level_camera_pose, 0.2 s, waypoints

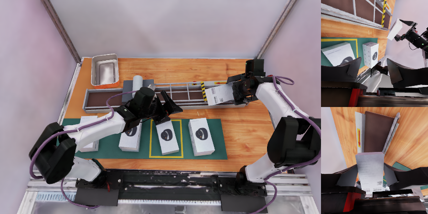R 330 723 507, 10 85 52, 24 49 -84, 79. L 46 701 376, 71 53 46, 57 -82 7, 86. Camera 855, -2 86 51, 100 2 0
R583681377510585552524549416079 L511675344571553546557418507086

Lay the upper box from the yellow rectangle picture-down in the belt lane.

R590682377528591531518527405067 L503685339551570551574435516086
